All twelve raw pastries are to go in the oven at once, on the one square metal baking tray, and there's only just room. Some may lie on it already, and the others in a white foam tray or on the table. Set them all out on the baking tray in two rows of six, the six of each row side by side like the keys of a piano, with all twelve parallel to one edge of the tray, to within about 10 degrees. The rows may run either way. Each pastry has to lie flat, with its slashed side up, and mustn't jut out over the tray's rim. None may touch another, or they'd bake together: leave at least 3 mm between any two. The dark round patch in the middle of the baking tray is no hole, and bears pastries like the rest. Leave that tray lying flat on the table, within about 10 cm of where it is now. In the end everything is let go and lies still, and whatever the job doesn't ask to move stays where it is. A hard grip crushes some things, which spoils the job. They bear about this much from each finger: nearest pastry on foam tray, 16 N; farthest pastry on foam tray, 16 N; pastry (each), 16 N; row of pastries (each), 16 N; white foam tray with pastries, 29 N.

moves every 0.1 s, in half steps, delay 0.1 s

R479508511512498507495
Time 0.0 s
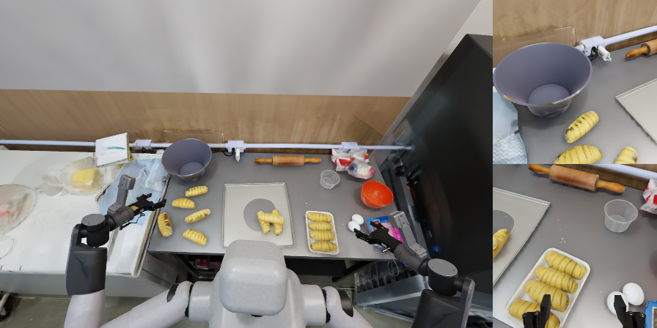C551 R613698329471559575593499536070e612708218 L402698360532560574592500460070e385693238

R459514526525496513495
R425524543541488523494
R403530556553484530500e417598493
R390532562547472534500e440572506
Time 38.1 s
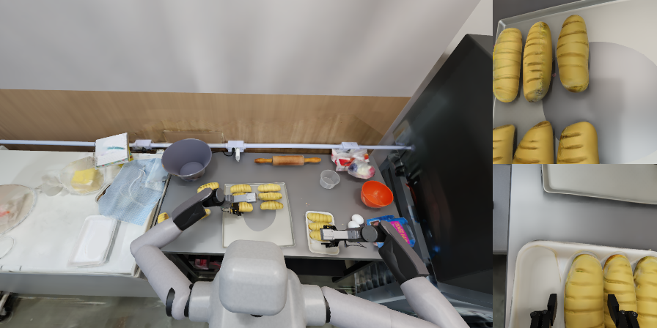C551 R588747336458587526504473596056e627670242 L491750375541587527505528404055e399709311

R500506500
hold
R499504502
R499506502
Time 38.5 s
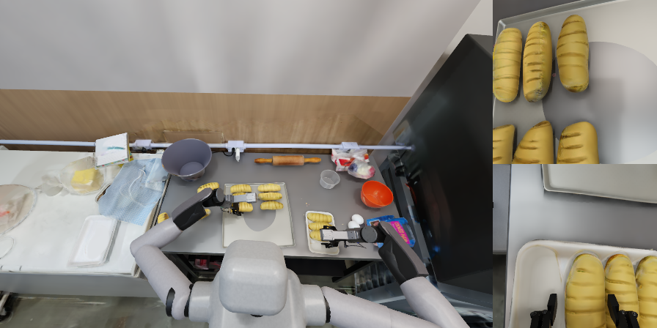C551 R588748336458587527504473596056e628670242 L491750375541587527505528404055e399709311

R500500500
R500500500
R500498500
R501496498
R503496499
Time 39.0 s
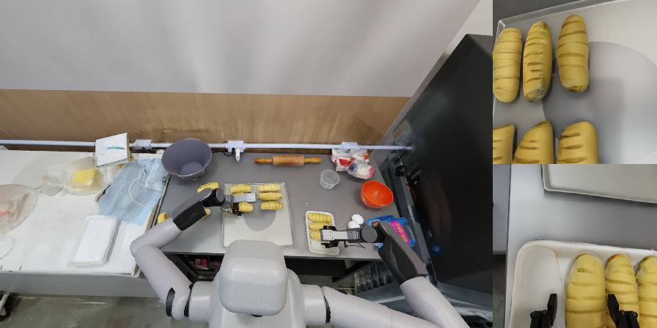C551 R588748336458587527504473596056e628670242 L491750375541587527505528404055e399709311

R502496501
R502496501
R501496503
R501496503
R501496503
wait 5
R500500489 L500484500
R499500480 L500466500
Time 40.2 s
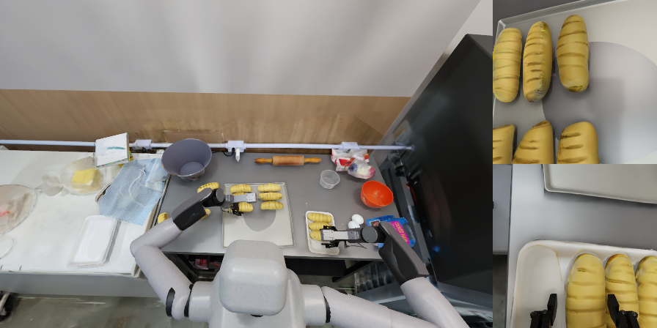C551 R588747335458587527504472596056e627669241 L491749375541587527505527404055e399708311

R497502484 L482460508502498501500
R498502493 L466462513506496502500
R497504501 L443470522507490505500e471462481
R498506506 L430474524506488506500e467460473
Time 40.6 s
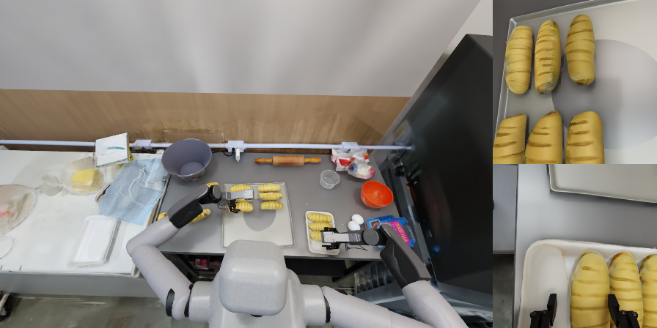C551 R588747334459587527504472596057e626668239 L486743377539587529507528404055e397705310

R499508504 L417482530508486507500
R499508502 L418488528508486507500
R498508499500500500495e504512501 L416490527506486506509
R498508499500500500495e503514499 L416492527506486506509
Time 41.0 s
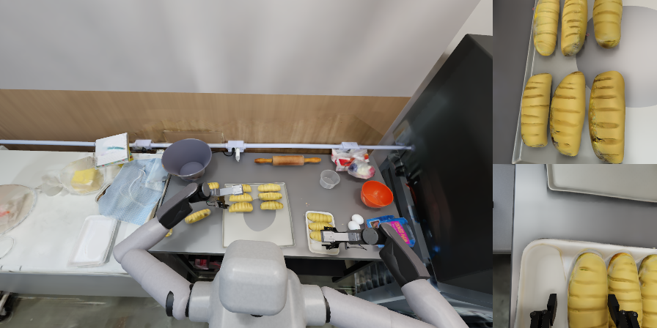C551 R589748335459587527504472596056e627669240 L470740382532588536515533407056e390699304

R496504499498498499490 L413492528508484507507
R497504497498498499490 L416494527506486506500
R498506495497498501490 L416494527505486508500
R496506492497498501493 L413496528505484508500
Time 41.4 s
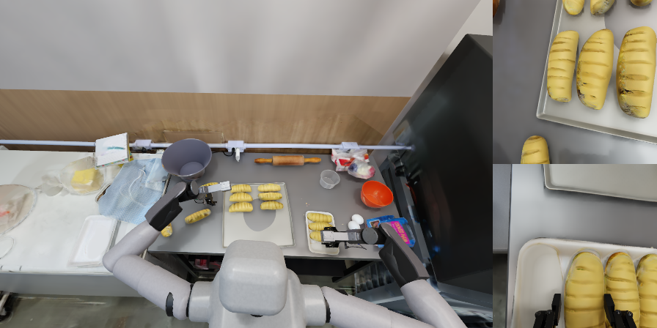C551 R589748335459587528504471596046e627670240 L453739387523587543522538410064e386696297

R496508492497500501493 L418496526506486506500
R496508492497500501494 L418496526506486506500
R496504492498500499495 L425498524504486508500
R496502492498498499505 L433498520504488506500
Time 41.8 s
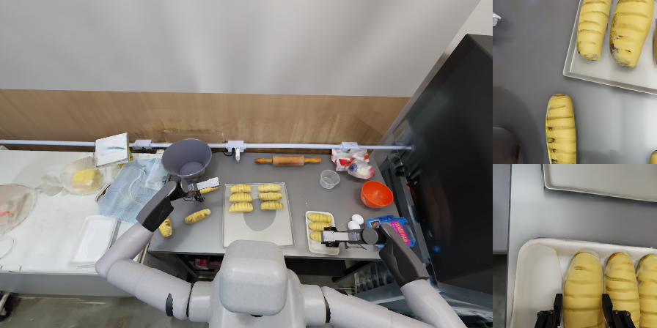C551 R589748335459587528505471596043e627670240 L436739392514587548529543414064e384694292

R496486492 L450498516503492503500
R498470493 L459498513502492505500
R478440513 L480498508
R456422527 L495498502
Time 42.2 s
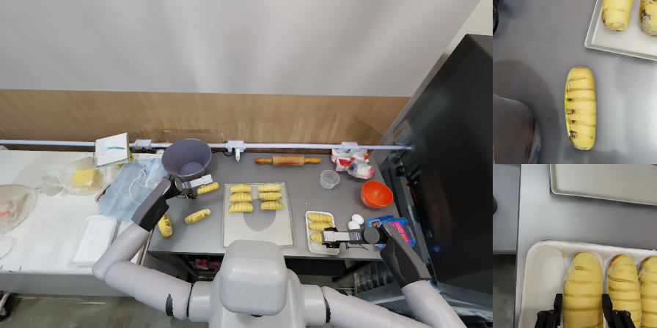C551 R588744334459587526504474596043e627671240 L426739395508586550533545417064e383693291

R416446544504496501500
R392480557504494501500
R375496557504490501500
R374496554504490501500
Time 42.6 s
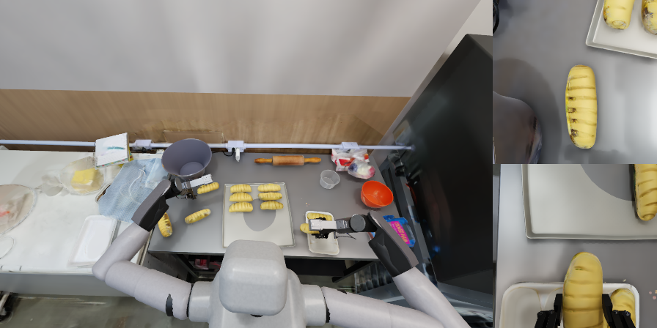C551 R572736343459588526504473596043e631678252 L426739396507586550533545417064e383693291

R372496554501492503500
R370496555501492503500
R373492556503492503500
R376492555503492503500e446568638
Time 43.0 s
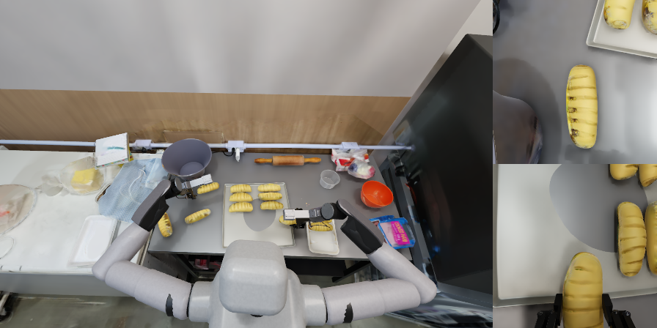C551 R549737354459588525501473596043e630691279 L426739396507586550533546417064e383693291

R404494542503494503500e450546603
R424496528501494504500
R464498517 Le498490499
R487494508 Le498490499
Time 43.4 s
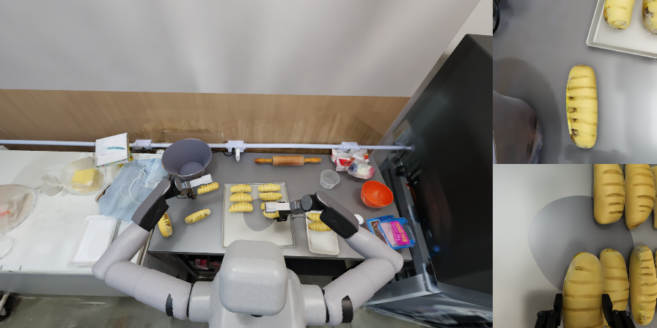C551 R532737361457587524498473596043e622699298 L426739396507586550533546417064e383693291

R499496504
R499498504
R499498504
R499498504
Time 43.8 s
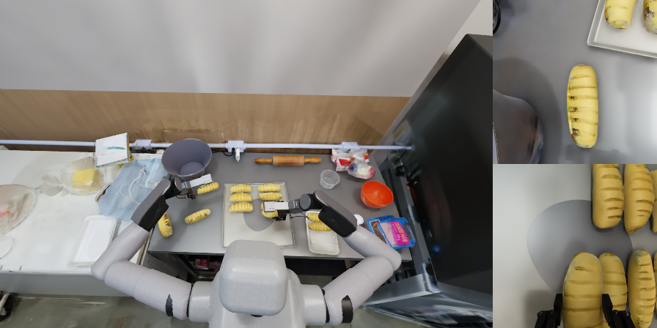C551 R531736361457587524498473596043e621700299 L426739396507586550533546417064e383692291

hold
hold
hold
hold
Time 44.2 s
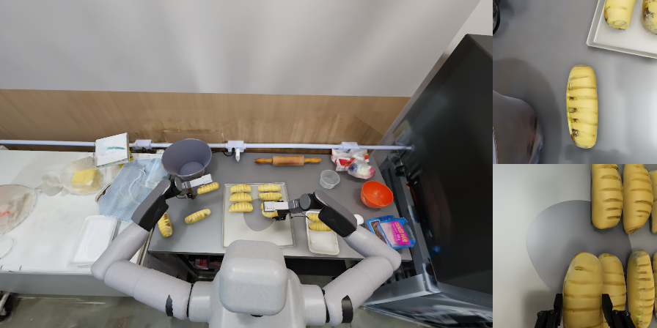C551 R531736362457587524498472596043e621700299 L426739396507586550533546417064e383692292

R500522500 L521504507497500497500
R498544499500498500500 L541506517493500495500
R500556494 L568512529489502496500
R502554494 L582514538487502495500
R503538499 L578522537489502494500
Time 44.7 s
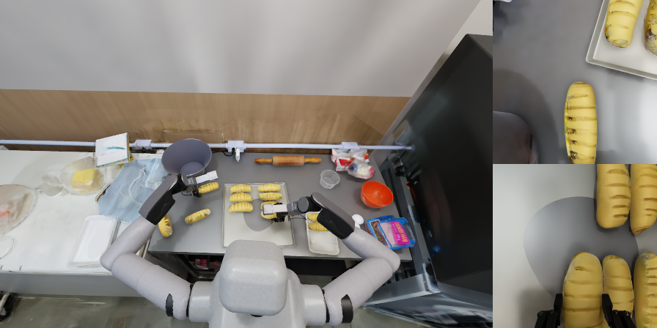C551 R530743362457587525497471596043e621702298 L435741400509589545534540415064e387694299

R504526501e503494497 L562528535491502495500
R501512503500500500514e504490499 L528536523494502498500
R504504501500500500506 L505540515
L493536508
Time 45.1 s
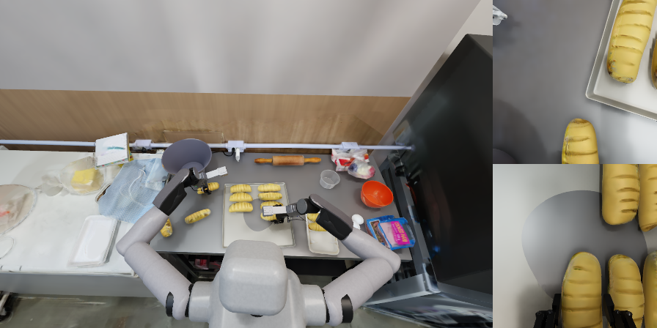C551 R530747363456587524497472596049e621702298 L444746406512590541534535413064e394696309

R503504499 L499526504
R507484498 L501512503498500499495e499492502
R508466496 L504506499498500499495e499488502
R527460497 L497500501501500503490
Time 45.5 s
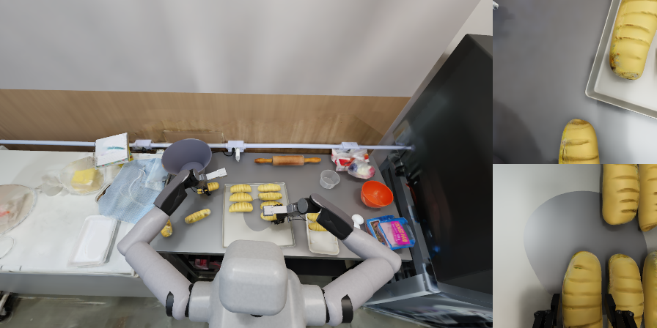C551 R531746362456587523497472596049e622701297 L443751407513591540534534412062e394697310

R546464491501500503500 L498500499502500501490
R572474488501502504500 L501500498500500500490
R588482485501502504500 L503502499498500499490
R599494480499504504500 L502500501500500500493
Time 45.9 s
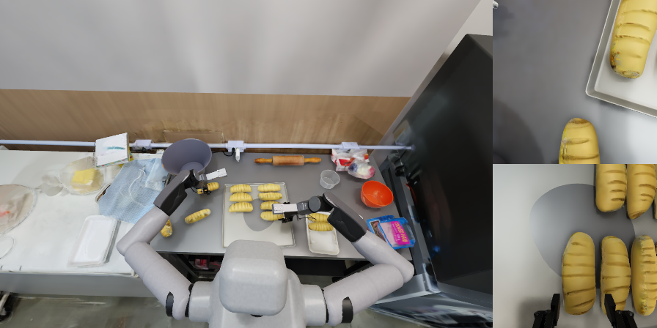C551 R541738361453585524497471596049e627696289 L443751406512591540534534412049e394696310

R599498478499504504500
R602500482499504504500 L500498500500500500495
R602500482499504504500 L500500500500500500495
R602500482497504503500 L504482495500500500495
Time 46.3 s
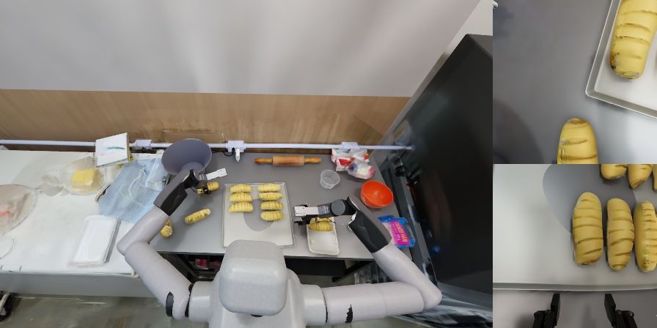C551 R559737357450583524498471596049e632688271 L443751407512591540534534412046e394696310

R603502480497504503500 L508466490500500500505e494476500
R601504479498504506500 L538446478507500498500
R601504479496504505500 L564436466511498500500
R601506479497504503500 L594452445510504497500
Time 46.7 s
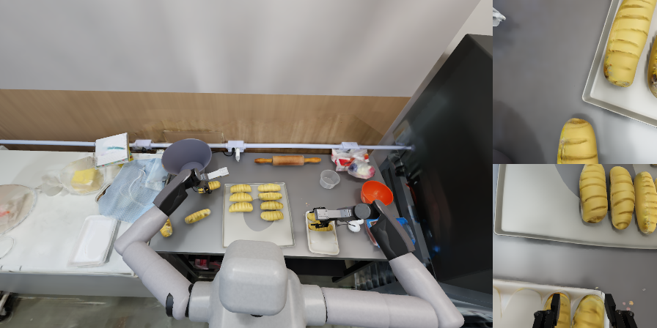C551 R579736353447581524499471596049e632681259 L448744403511590542536536414046e393694309

R597504480499504504500 L604468436508508495500
R588504481499504504500e494468481 L600490413498516493500
R580504484499504504500e495470492 L589498402489524494500
R566508483 L579502399488526498500
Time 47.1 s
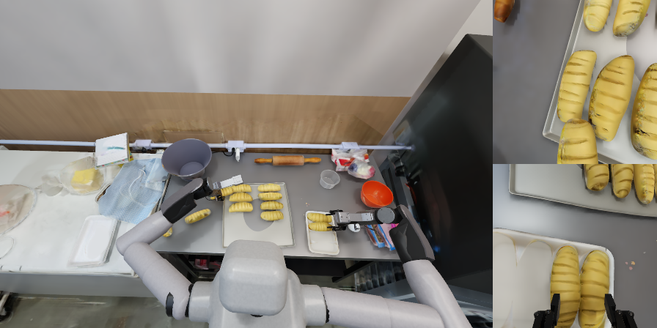C551 R597735350444579525501470595049e631676254 L467739388518589542531536412046e394693310

R554508486495502502500 L575500399491526501500
R529504491 L575496406498526506500
R510506497 L573490416505526508500
R497504497e499486504 L559490436507520509500
